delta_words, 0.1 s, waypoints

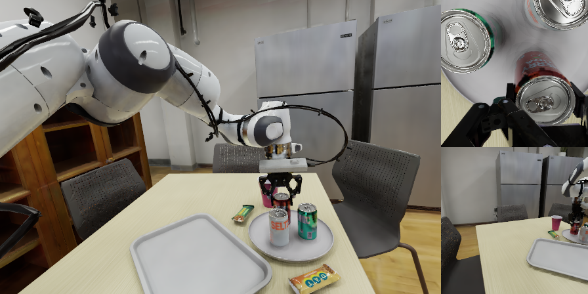R 174 381 678, 2 100 -2, -98 3 20, 59. Camera 474, -2 23 97, 100 10 0

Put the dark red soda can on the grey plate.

R right 1 down 7 away 5 tipaway 1 ccw 1 tipleft 1 close 28
